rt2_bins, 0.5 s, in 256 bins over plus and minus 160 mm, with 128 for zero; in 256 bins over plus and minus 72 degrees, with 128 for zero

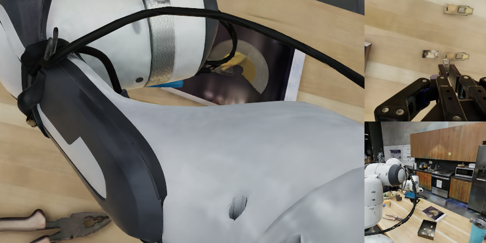R 580 139 41, 0 2 -100, -2 100 2, 11. Camera 297 206 695, 27 -27 -92, -7 -96 26

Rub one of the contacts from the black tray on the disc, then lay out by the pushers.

0 123 167 121 126 128 206 255
